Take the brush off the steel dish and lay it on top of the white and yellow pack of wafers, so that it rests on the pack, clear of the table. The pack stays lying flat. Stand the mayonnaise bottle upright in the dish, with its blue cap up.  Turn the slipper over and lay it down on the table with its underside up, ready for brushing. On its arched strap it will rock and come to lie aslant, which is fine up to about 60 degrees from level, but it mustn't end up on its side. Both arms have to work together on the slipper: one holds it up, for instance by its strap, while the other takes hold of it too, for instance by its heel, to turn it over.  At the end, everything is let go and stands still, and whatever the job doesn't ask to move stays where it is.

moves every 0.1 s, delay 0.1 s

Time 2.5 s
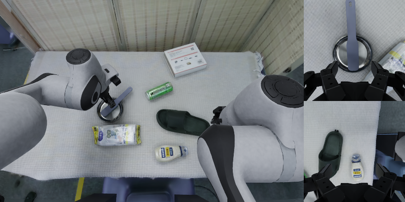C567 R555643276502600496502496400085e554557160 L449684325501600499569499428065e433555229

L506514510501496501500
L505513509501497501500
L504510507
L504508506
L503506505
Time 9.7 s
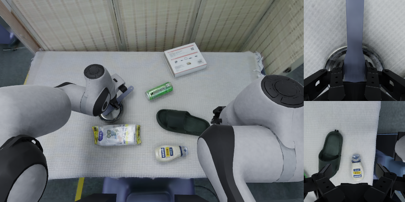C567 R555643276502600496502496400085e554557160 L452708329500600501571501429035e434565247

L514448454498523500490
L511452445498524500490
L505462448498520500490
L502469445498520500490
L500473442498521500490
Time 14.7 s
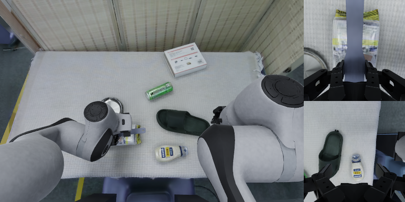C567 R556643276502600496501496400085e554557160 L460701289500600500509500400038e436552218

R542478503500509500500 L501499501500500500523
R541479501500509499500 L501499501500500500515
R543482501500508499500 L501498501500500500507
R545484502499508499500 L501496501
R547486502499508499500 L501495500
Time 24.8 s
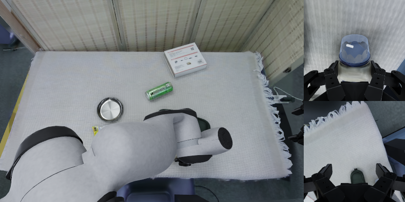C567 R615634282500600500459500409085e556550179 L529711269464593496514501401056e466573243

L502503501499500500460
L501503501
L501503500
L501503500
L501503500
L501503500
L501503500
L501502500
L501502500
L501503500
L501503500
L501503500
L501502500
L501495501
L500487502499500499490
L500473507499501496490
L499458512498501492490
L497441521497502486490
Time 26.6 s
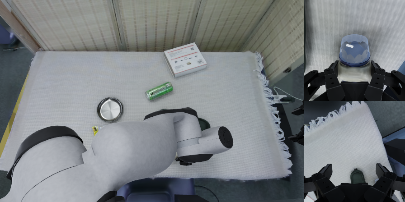C567 R615634282500600500459500409085e556550179 L530710270466594496515501401056e465572242

L493428528497504482490
L486422535498505478490
L478422536499506477490
L470427536499506476490
L465432535500506476490
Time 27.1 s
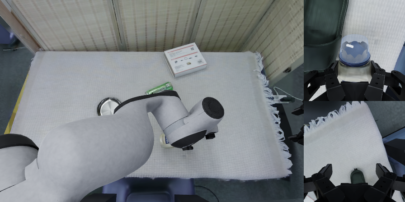C567 R615634282500600500459500409085e556550179 L533690284491599491512492401056e454563237

L459441534500506476490
L454447534501506476490
L453459529502506478490
L453468524503506480490
L457475519503506483490
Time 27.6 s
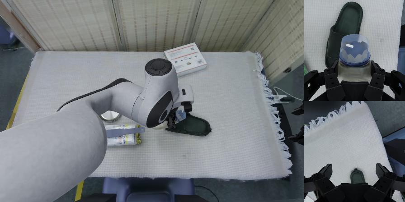C567 R615634282500600500459500409085e556550179 L521671301523597488505487401056e442555226

L458481515503505484490
L457485514503505484490
L456487512502505483490
L454490510502505483490
L453492508501505483490
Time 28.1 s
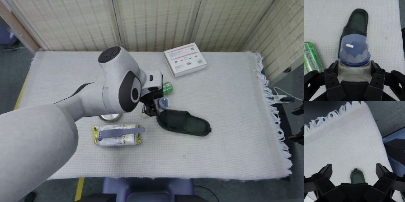C567 R615634282500600500459500409085e556550179 L506667312543590489500488401056e438553224

L454493507501505483490
L456495505501505482490
L458498505502505481490
L460501506502505480490
L461504505502505479490
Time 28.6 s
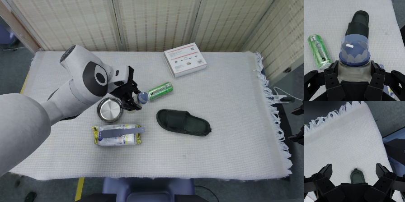C567 R615634282500600500459500409085e556550179 L489668318557581489496489401056e433554226

L462505505502505478490
L463504507502504478490
L464503509503504477490
L464503510503504477490
L465503510503503477490
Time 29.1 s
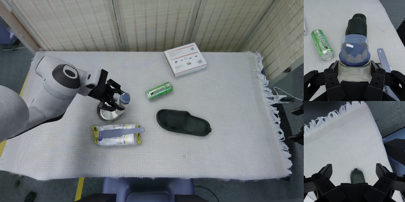C567 R615634282500600500459500409085e556550179 L471674319572568487491490401056e424557234

L465504509504503477490
L467504509504503477490
L471503508505502478490
L482497508504502482490
L488496507505502484490
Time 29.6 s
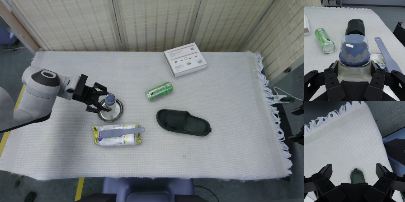C567 R615634282500600500459500409085e556550179 L454683321585550486488493401056e411566245

L493494506505502486490
L494493505505502488490
L494492504504502489490
L494491504504502490490
L496487503504502491490
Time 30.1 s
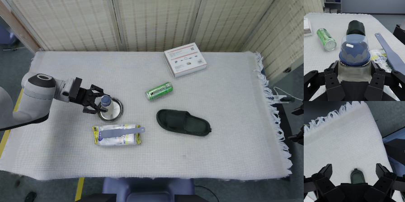C567 R615634282500600500459500409085e556550179 L450688322589543486487494401056e405573250

L498487502505502492490
L499487501505502493490
L500488500505502493490
L499489500504502493490
L499489500504502493490
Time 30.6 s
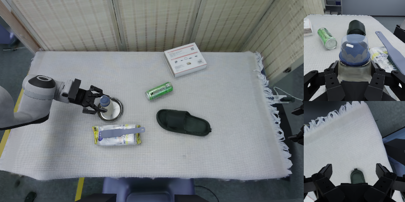C567 R615634282500600500459500409085e556550179 L449691323591540486487495401056e403576252

L500486501504502494490
L500485501504502494490
L500484500504502495490
L501484500504502495490
L501484500504502495490
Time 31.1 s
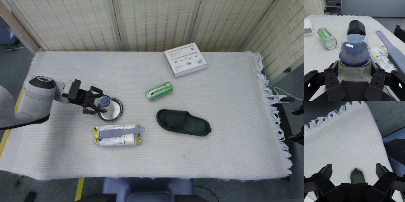C567 R615634282500600500459500409085e556550179 L448692323591539486487495401056e402577253

L501483500504502495490
L500485500504501496490
L500488500503500497490
L501491500
L502493500
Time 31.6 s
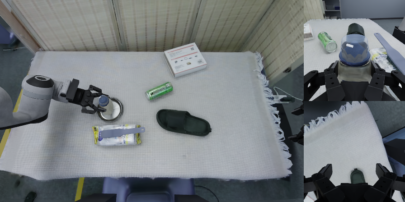C567 R615634282500600500459500409085e556550179 L448690323592537486485498401056e402577253

L503495500
L503496500
L502497499
L501499498
L500500497
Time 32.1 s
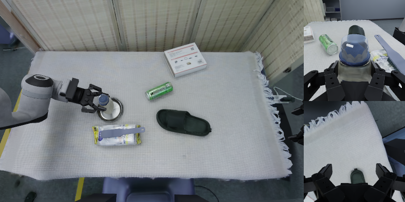C567 R615633282500600500459500409085e556550179 L448688323592535486485500401056e401577252

L500501497
L500501498
hold
L499502500
L498502501
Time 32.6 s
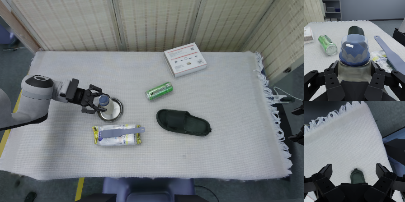C567 R615633282500600500459500409085e556550179 L449687323593535486485499401056e402576252

L498502501
L499502502
L500502502
L500501502
hold
L501503501
L501506501
L501508501
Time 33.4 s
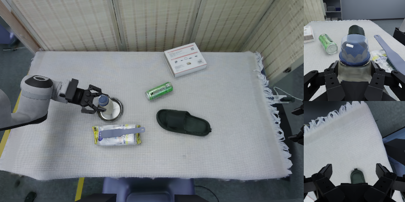C567 R615633282500600500459500409085e556550179 L448688323592536487486499401056e402576251

L501511500
L502511500
L502512500
L502513501
L502512501
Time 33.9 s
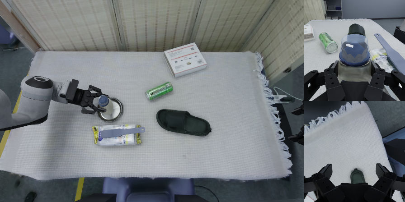C567 R615633282500600500459500409085e556550179 L448689323592537487487499401056e402576252

L502511501
L502509501
L502508502
L502507502501501499529
L501507502500501499529
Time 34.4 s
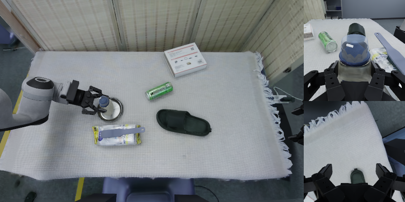C567 R615633282500600500459500409085e556550179 L448690322592536487487499401056e401577252

L501505503500501499529
L500503503500501499522
L499502503500500500514
L499501501500500500505
hold
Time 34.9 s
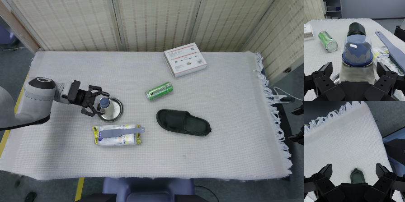C567 R615633282500600500459500409085e556550179 L449692323592536487486500401085e401578253

hold
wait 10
R491501506501499501500 L494493499
R481502511501499503500 L488486500
R469506518502497505460 L481475502
R461510522502497506460 L475466503
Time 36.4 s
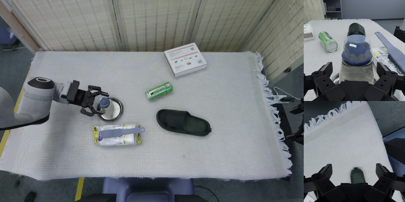C567 R613633283500600500460500408085e556550179 L448691323593535487486499401085e401578253

R464512519501497505463 L476465503
R464517519501497505473 L476461502
R464522520502497506482 L478458500498500502500
R464525521503497506491 L479456499497501502500
R464528523504497506500 L483455499497501505500
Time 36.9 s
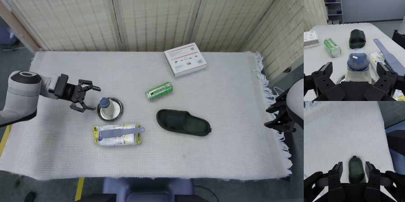C567 R600636290493600500464498407046e557550181 L441680325593534488486502401085e401574249

R465531523504496506500 L485456499498500507500
R465532523504496506500 L489457498498500508500
R466534523505496506500 L493460497498500512500
R467536523505496506500 L496464496498500514500
R468536522505495505500 L499467496499499516500
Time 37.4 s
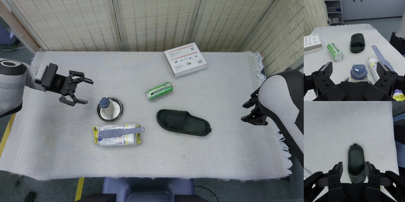C567 R584646298484599502469497405045e559549187 L436664327591539488486502401085e405567242

R469537521505495505500 L504471496499499519500
R470538521505495505500 L507476496500499521500
R471538520505495506500 L508480497500498523500
R472540520506495506500 L509482497501497523500
R473541520506495506500 L509483498501497523500
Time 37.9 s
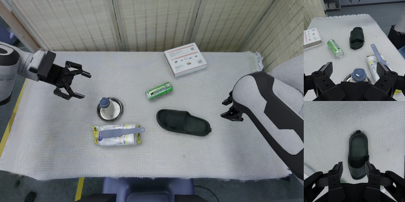C567 R571657305477597504473498404045e559549196 L438652328582555487484501401085e413560234

R474542519506495505500 L509484498501497523500
R475543518505495505500 L510484499502496525500
R476543518505495504500 L511484500502496526500
R481538516505495503500 L510486500502496523500
R484536515505496503500 L514485501503496525500
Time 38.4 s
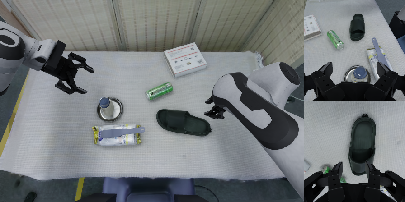C567 R559670311468595506479499402045e559549207 L443645329566574489484499401085e421554226

R486534514505496503500 L516485503504496527500
R493525512505497502500 L520486505504495529500
R499516509504498500500 L524485507505495530500
R504509508504499499500 L526487509506495530500
R505504507504500499500 L525490510506496528500
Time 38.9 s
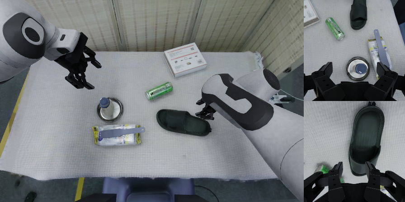C567 R553679313464593507482500402045e557551215 L451639330541591491484498401085e429552219

R505503507504500499500 L518492510505496522500
R505503506503500499500 L514494511505496518500
R504504504 L510496512505496516500
R503504502 L508497513505496514500
R502503501 L509497513504496512500
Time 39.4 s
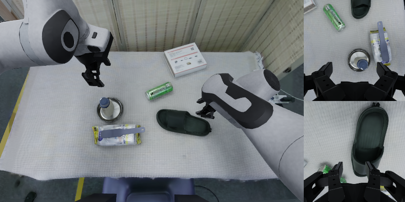C567 R554679315465593509482503402045e557551216 L459637331517598495485497401085e433551217

R501502500 L508498513504496509500
L508498513504496508500
L508499513504497508500
L509499514504497509500
L511499513504497508500
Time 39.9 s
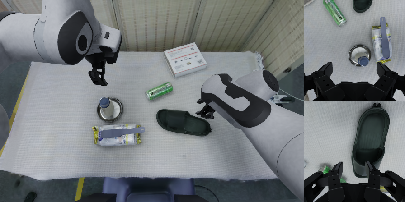C567 R554680315465593509482503402045e557551217 L461636332507600497486498401085e434551217

L509499512503497506500
L506500511503497504500
L503500510502497502500
L501500509502497502500
L501499509502497502500
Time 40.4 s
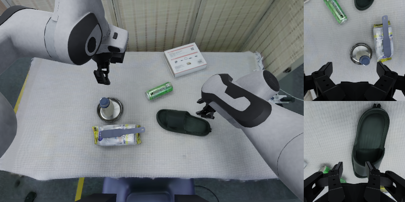C567 R555680315465593510482503402045e557551217 L463636333501600498486498401085e434551219

L501499509502497502500
L502499508
L503500506
L502501504
L500501502
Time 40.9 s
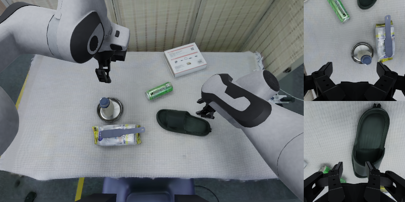C567 R555680315465593510482503402045e557551217 L464635335500600499489499401085e434552220

hold
hold
hold
hold
hold
hold
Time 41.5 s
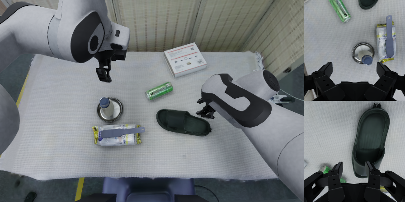C567 R555680315465593510482503402045e557551217 L464636335500600500489500401085e434552221

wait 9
R497508500
R493517500
R488530502
R485544503
R489541504
R490545505
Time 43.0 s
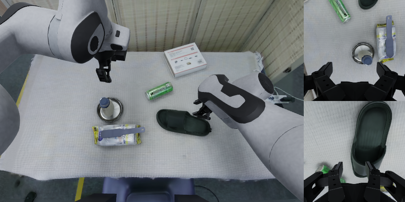C567 R551685315463592509482503402045e556552220 L464636335500600500489500401085e434552221

R491542506
R491539508
R494531509
R496528510
R497525510
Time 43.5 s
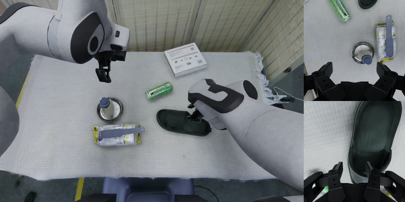C567 R547696315463593508482502402045e554556229 L463636335499600500489500401085e434552220

R497523509
R497522508
R498521508
R498520508
R499519507
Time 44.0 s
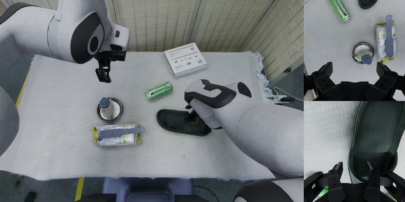C567 R545701315463593509482502402045e553558233 L463636335499600500489500401085e434552220

R499519507
R500517506
R501515506
R501512506
R502511506
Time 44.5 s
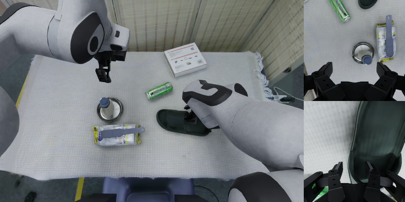C567 R544704316463593508482502402045e553559236 L463636335499600500489500401085e434552220

R502510506
R502510505501500497460
R501509504501500498460
R500507502501500499460
R500504502500500499467
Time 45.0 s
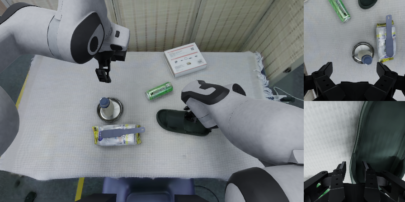C567 R545705317465593509482503402033e552560238 L463636335499600500489500401085e434552220

R500501501500500500476
R501498501500500500486
R501498499500500500490
R501498499500500500490
R501498499500500500491
R501498499
R501498499
R501498499
R501498499
R501498499
R501498499
R501498499
R501498499
R500498499
R500498499
hold
R499499498
R499499498
R499500498
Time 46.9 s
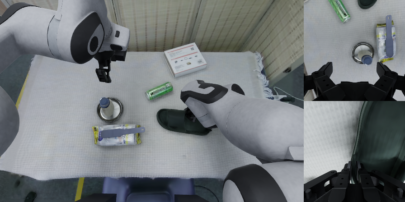C567 R545706318465593510482504402009e552561239 L464636335500600500489500401085e434552220

R499500498
R499500498
R499500498
R499500498
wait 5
R500492500 L511501501500497499500
R500485500 L523502502499493498500
R500477500502499501491 L537503503498488497470
R499472500503498503491 L549504504498484496470
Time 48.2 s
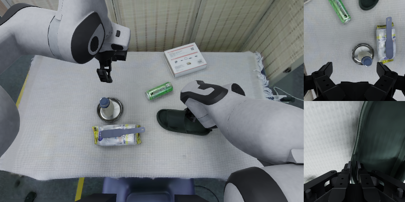C567 R545705318466593510483504402009e552560237 L465636335501600500492500400084e434552221

R499473499503497503491 L550504505497484496473
R499475498505494504491 L551504506497483496482
R500478498507492505491 L551504507496481496491
R501479499509491505491 L552504507496480496500
R500481500511490507491 L554504507496480496500
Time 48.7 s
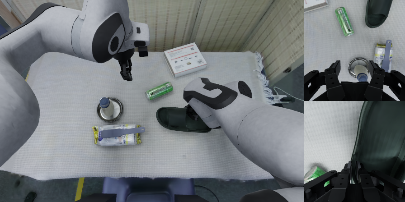C567 R544696318463592513489509401009e553556230 L482637335506600498510498401055e435554226

R499481501512489507491 L556505507495480496500
R497482502513489508491 L556505507495480496500
R496482503513489508491 L556505507495480496500
R494482503514489507491 L555506507494480496500
R493482503514489507491 L555507508494480496500
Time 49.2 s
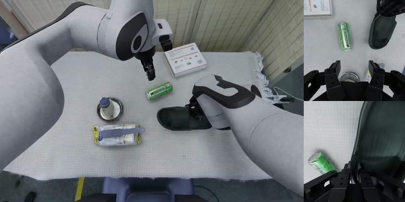C567 R544690318454587519502522403009e555554226 L500639336512599496532492405055e438557233

R492482504516489507491 L555508508494480496500
R491481504517488507491 L555510508494480497500
R492483504515490507491 L549509507495482497500
R491481505517489507491 L545510507495484497500
R489479506520488507491 L542510508495484498500
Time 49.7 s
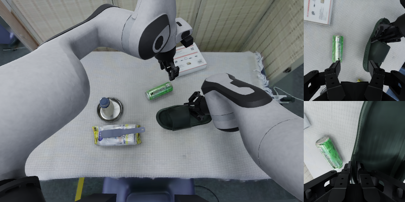C567 R541685318445580525515539409009e556553222 L518642337518598493550485415055e442563241

R487478507522487507491 L529507507496488499500
R487477507524487507491 L519504507498492500500
R486477507525487507491 L510502506499495500500
R486478507525488506491 L505499505500496501500
R486478507526489506491 L504499504500496501500
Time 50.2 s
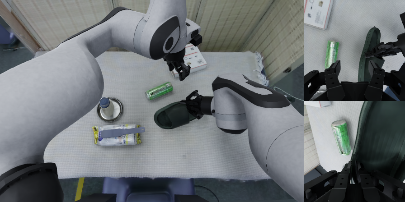C567 R536679319436569533525559424009e556552219 L526644338521597491557481420055e444566246

R486478508526489505491 L505499503500497501500
R486478508527490505491 L505500502
R487478509527491505491 L503501501
R488478509528492505491
R488479509528493504491 L498501501
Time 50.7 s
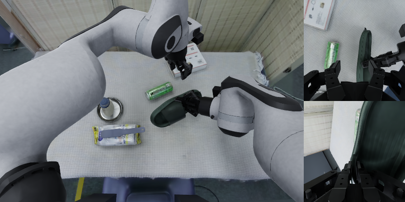C567 R529672321425553540532582452009e557552218 L528644339521597492559481422055e445567246

R489479509528494504491 L497500500
R490480509526495504491 L497500500
R494483509521497503491 L498499499
R497485509519499503491 L498499498
R499487510517500502491 L499499498
